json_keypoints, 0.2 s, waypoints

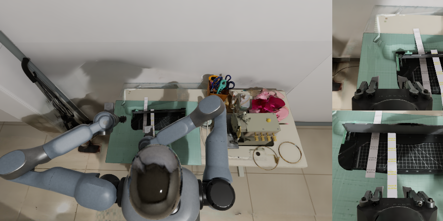R 350 85 34, 47 3 -88, 8 -100 0, 43. L 424 274 132, 45 1 -89, 1 -100 0, 43. Camera -27 -36 1157, 45 3 -89, 3 -100 -2
{"right": {"points": [293.7, 81.1, 140.1, 347.7, 116.4, 34.1, 352.5, 53.6, 34.4]}, "left": {"points": [370.3, 273.0, 239.1, 424.4, 242.2, 131.9, 423.9, 305.0, 131.9]}}

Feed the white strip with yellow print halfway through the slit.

{"right": {"points": [294.6, 82.5, 130.2, 348.3, 118.0, 24.1, 353.1, 55.0, 24.3]}, "left": {"points": [370.3, 272.8, 238.9, 424.5, 241.9, 131.6, 423.9, 305.0, 131.8]}}
